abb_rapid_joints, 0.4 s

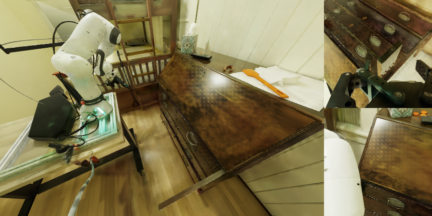R joints 34 56 44 -121 -78 84 121, 236 328 -15, 61 -59 -53, 6 70 -71, 88. Camera 231 -669 517, 25 67 -70, 90 -42 -8
MoveAbsJ [34.2,56.2,43.6,-120.7,-77.8,84.3,121.3], vmax, fine, tool0;
g_MoveTo 88.2;

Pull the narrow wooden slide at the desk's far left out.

MoveAbsJ [33.8,55.9,43.5,-121.5,-78.1,85.9,121.3], vmax, fine, tool0;
g_MoveTo 87.9;
